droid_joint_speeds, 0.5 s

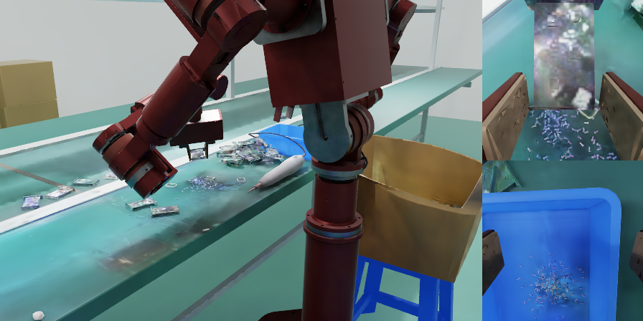R joints 129 -66 -82 -115 29 131 7, 322 -407 106, 21 2 -98, -1 -100 -3, 74. L joints 36 85 -12 -106 -27 80 -45, 341 33 75, 30 -43 -85, -71 -69 10, 39. Camera -444 939 440, 55 -78 -31, -82 -58 0

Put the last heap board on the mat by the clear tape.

[0.00, 0.00, 0.00, 0.00, 0.00, 0.00, 0.00, 0.00, 0.12, -0.53, -0.36, -0.31, -0.12, 0.17, 0.22, 0.62]
